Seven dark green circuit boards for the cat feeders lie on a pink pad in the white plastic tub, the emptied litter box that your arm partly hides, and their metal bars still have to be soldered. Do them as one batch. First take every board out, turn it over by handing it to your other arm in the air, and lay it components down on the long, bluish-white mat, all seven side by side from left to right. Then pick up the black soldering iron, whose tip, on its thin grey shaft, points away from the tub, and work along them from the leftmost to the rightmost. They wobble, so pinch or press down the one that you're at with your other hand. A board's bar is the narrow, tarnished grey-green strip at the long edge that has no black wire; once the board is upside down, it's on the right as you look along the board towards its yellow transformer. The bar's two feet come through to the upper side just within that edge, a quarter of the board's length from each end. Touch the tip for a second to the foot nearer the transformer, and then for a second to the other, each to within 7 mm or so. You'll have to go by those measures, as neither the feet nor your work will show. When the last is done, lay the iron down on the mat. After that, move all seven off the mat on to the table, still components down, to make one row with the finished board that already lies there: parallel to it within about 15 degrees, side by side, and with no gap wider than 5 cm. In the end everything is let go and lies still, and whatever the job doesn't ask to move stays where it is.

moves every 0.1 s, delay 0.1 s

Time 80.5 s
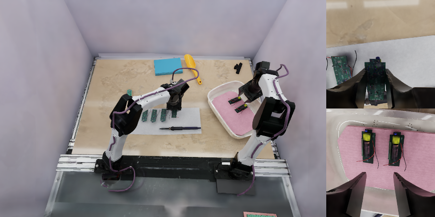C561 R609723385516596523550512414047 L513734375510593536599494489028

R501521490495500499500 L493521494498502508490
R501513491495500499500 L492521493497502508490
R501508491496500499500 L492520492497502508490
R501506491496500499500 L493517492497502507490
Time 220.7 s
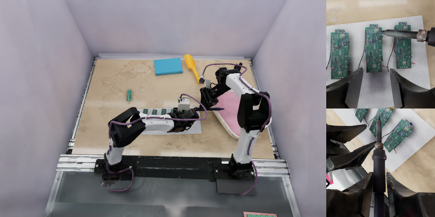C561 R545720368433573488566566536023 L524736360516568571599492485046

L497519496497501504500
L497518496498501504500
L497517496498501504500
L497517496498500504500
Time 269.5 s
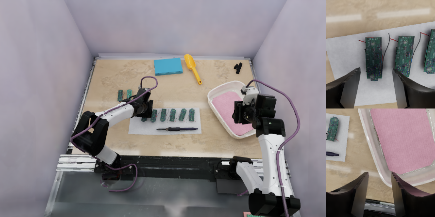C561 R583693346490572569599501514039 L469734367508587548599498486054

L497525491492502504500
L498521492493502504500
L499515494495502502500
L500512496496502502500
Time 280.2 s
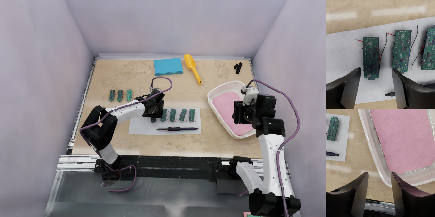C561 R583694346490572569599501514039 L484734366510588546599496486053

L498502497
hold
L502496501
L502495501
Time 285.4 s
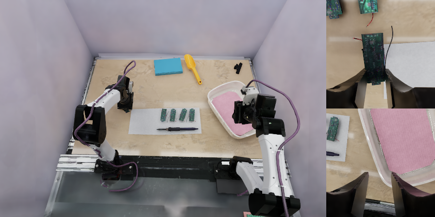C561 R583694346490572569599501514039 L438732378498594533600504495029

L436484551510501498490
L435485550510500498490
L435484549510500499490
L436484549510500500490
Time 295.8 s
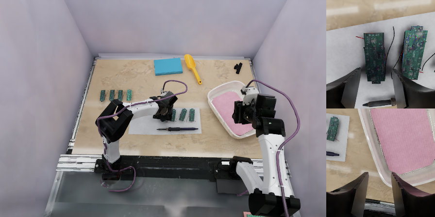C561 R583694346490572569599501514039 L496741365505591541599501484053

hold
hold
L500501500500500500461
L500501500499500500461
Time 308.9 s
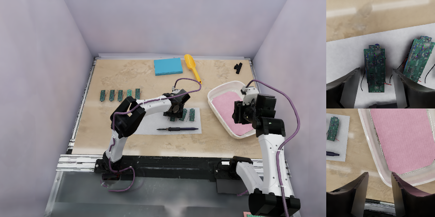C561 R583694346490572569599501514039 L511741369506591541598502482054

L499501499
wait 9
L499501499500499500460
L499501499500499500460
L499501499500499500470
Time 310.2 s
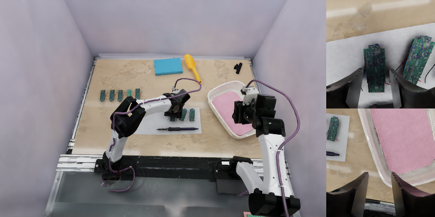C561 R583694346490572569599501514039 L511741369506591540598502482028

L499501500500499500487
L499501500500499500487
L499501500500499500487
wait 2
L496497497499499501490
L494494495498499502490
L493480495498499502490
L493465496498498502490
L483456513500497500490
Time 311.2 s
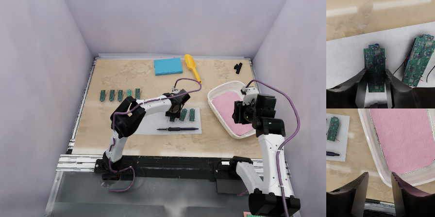C561 R583694346490572569599501514039 L508741367502593537598506482029

L477448533504495496490
L461454553506494494490
L447462566507493493490
L440471569506494494490
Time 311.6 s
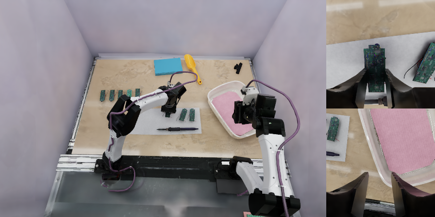C561 R583694346490572569599501514039 L498733377498593538599507490029

L441477567505495494490
L449477567507497493490
L454479568508498493490
L464496559507499494490
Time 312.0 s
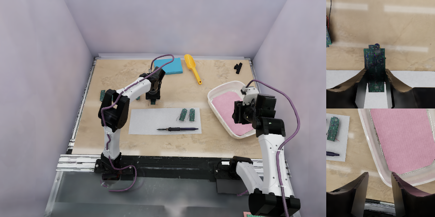C561 R583694346490572569599501514039 L476730396495592539600505502029

L473510551507500494490
L488519534506502494490
L500521523506503495490
L507514514505503495490
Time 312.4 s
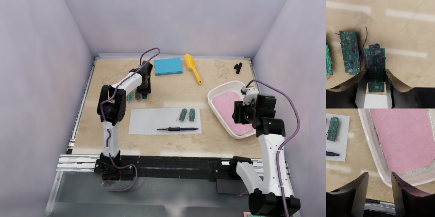C561 R583694346490572569599501514039 L467737406493592540600505506029

L506511507503503496490
L506505506503503496490
L506500507503503496490
L506497507504503496490
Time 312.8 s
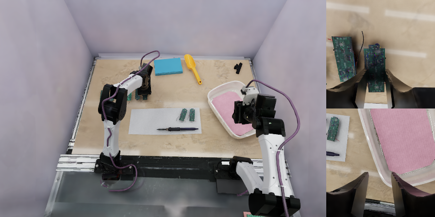C561 R583694346490572569599501514039 L467740406494592539600504505029

L506496508504503496490
L506497507504502496490
L505496507503502496490
L505496506503502497490
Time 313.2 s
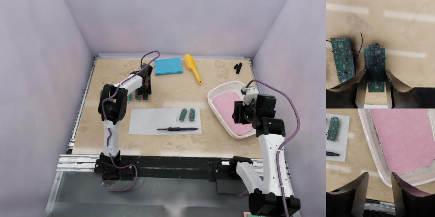C561 R583694346490572569599501514039 L468740406495591540600503505029

L503496505503502497490
L501496504
L500496502
L500495501
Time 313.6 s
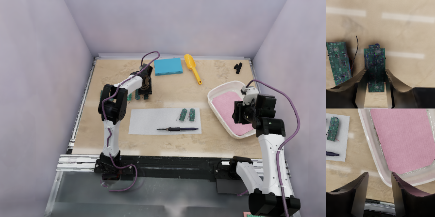C561 R583694346490572569599501514039 L469741407498591542600501503029

L500494501
L499495501
L499495500
L500495500
L500495500
L500495501
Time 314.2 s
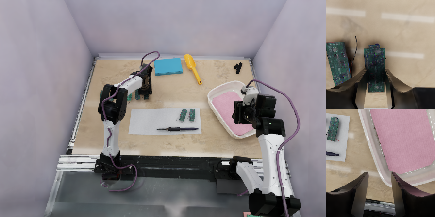C561 R583694346490572569599501514039 L469740407498591542600501502029

L500497500
hold
hold
hold
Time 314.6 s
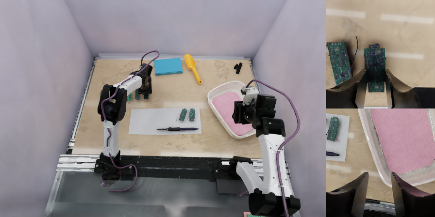C561 R583694346490572569599501514039 L469739407498591542600501502029

L499504499498499501490
L499507498497499501490
L499509498497499501490
L499511498496499501490
L499510498496499501490
L499510498496499501490
L500510498497499501519
L500510499497499501519
L500510500497499501517
L499510500
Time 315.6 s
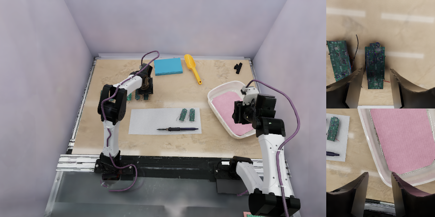C561 R583694346490572569599501514039 L469740407498591542600501502045

L499508500
L500505499
hold
hold
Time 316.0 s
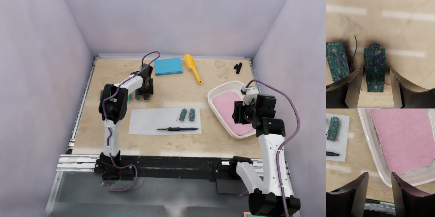C561 R583694346490572569599501514039 L469742407497592540600502502046

hold
L499496501501499500500
L500490503503500499500
L501480505505500499500
L502471506507500498500
L502461502506499498500
L501451499504498499500
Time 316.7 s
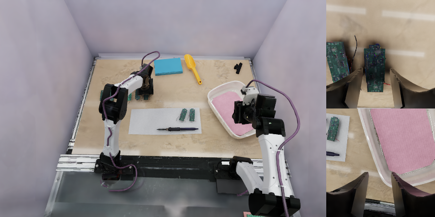C561 R583694346490572569599501514039 L469741407497592540600502503046

L518446491505499498500
L534447483507500498500
L552460468506504498500
L566472459505507499500
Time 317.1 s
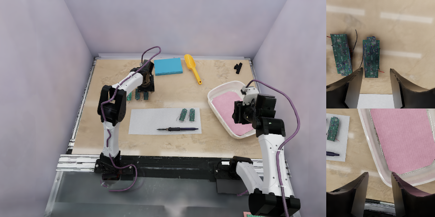C561 R583694346490572569599501514039 L476730404499591543600500503046

L567482453503508499500
L561490451501507500500
L556492450500507501500
L555491451501506501500
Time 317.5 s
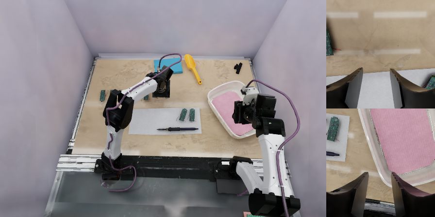C561 R583694346490572569599501514039 L499728390505590543600498491046

L557490454502507500500
L561488457503507499500
L558493467504507498500
L552503473504507498500
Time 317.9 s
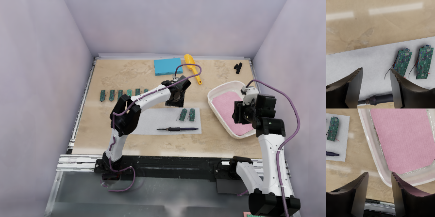C561 R583694346490572569599501514039 L519725375512590543598497480046

L532517483503505500500
L518525492503504500500
L507521500503501500500
L500518501502500500500
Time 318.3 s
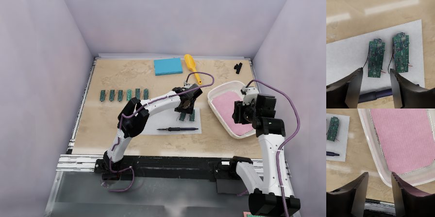C561 R583694346490572569599501514039 L527731370514590541597497475046

L498513500
L498509500
L498506500
L498506500
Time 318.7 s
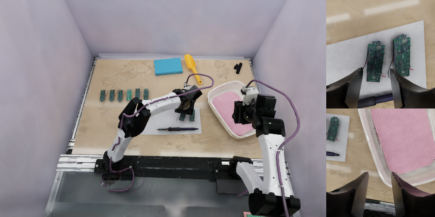C561 R583694346490572569599501514039 L527733370514590541597497475046

L498506499
L498504499
hold
L501498501
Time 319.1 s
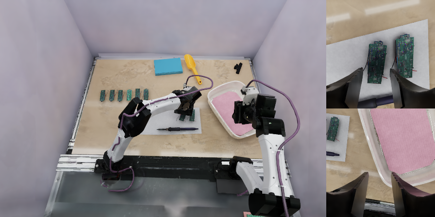C561 R583694346490572569599501514039 L526735370513590542597498475046

L501497500
L501498499
L500498499
L500498498
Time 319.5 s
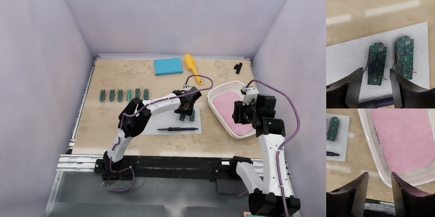C561 R583694346490572569599501514039 L526735370513590543597498475046

L500498499
L500498499
L500497500
L500497500
L500497500
L500497500
L500497500
L500497500
L500497500
L500498500
L500498500
L500498500
L500498500
L500493499501502500505
L500487499501505500505
L501490499501508501500
L502496499500511502500
L503504499500511502500
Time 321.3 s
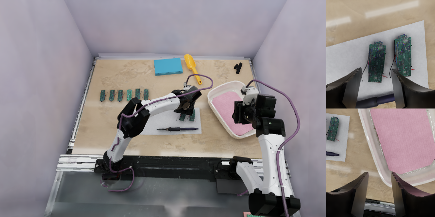C561 R583694346490572569599501514039 L526732370514589544596498472050

L504510499499510501500
L504510499499508500500
L504510499499506500500
L504509499499504500500
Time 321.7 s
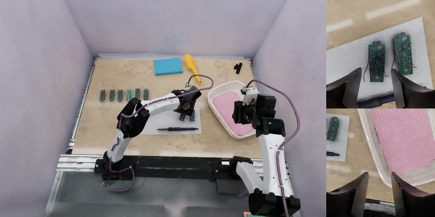C561 R583694346490572569599501514039 L526733370516589543594500465050

L504507500499503500500
L504507500499503499500
L504507500
L503507500
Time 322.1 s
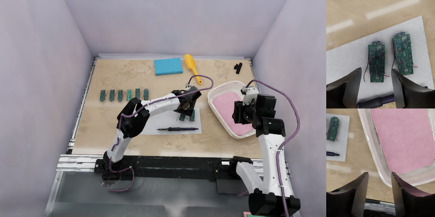C561 R583694346490572569599501514039 L526733370517589543593499464050

L501507500
L500507499
L499507499
L498506500
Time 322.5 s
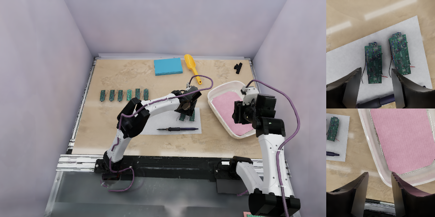C561 R583694346490572569599501514039 L527733370519589542593498462050

L498506500
L498505500
L498503500
hold
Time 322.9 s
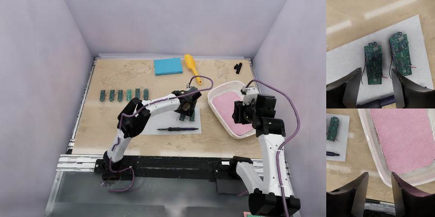C561 R583694346490572569599501514039 L527734369518589542593499462050

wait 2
L498505501499499502500
L497510500498499503500
L496516499497499504500
L496517499497499504500
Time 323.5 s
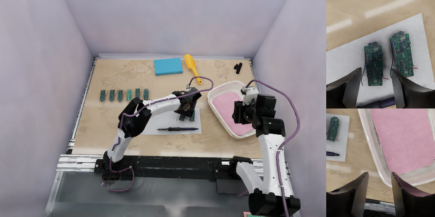C561 R583694346490572569599501514039 L527738369516590540593500462050

L497511499498499503500
L498507500
L499502500
L499501500
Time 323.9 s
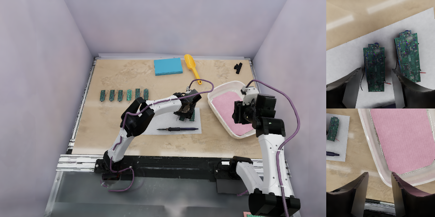C561 R583694346490572569599501514039 L526741368514591539593502462050

hold
hold
hold
L498501501
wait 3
L499501500499499501464
L499501500499499501464
L499501500499499501473
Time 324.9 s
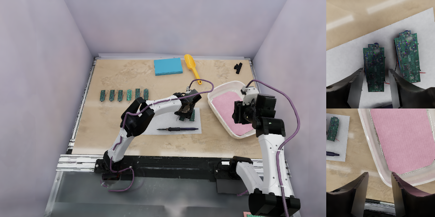C561 R583694346490572569599501514039 L526741369514591539593502462029

L499501499499499501487
L499501499499499501487
L499501500499499501487
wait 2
L496497497499499502490
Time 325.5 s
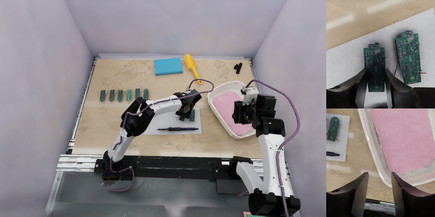C561 R583694346490572569599501514039 L526741369514591538593502463029

L493494495498499503490
L492479496498497503490
L493465497499494502490
L483457514501491500490
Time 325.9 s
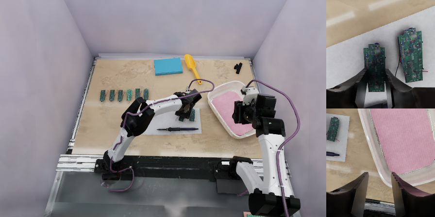C561 R583694346490572569599501514039 L524740367509593535593504465029

L475452533504488497490
L455460552506485496490
L442464564507483495490
L436467568508484495490
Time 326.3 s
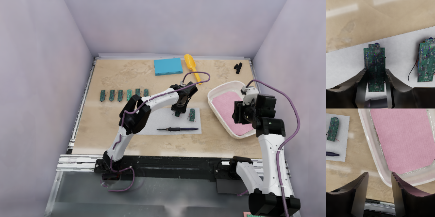C561 R583694346490572569599501514039 L513735378503594535598505479029

L436469565508485495490
L441472561508489496490
L448472561509492495490
L463482555510495494490
